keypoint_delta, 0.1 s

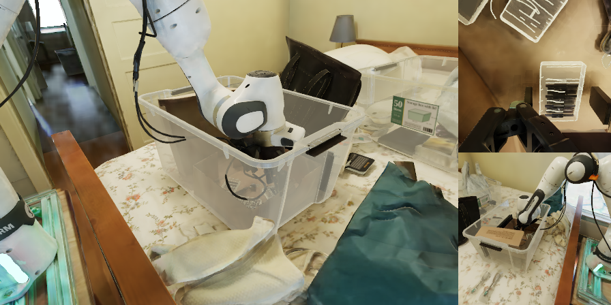R 110 507 649, 12 99 4, -29 0 96, 63. Camera 538, -3 51 86, 100 5 0

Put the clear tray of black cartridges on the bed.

R504510501500500506503500497
